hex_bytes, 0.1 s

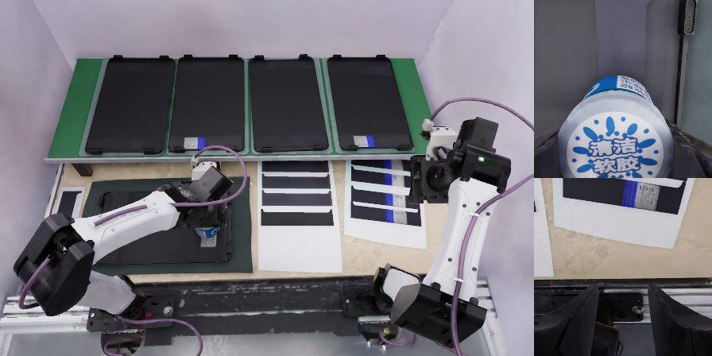R 368 739 380, -1 91 42, 100 0 3, 40. L -131 903 392, -1 88 47, 100 0 2, 67. Camera 963, 3 87 50, 100 -3 0

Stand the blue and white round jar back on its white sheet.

8008008008008008008EA80974F7AB7BD7EA86FA93
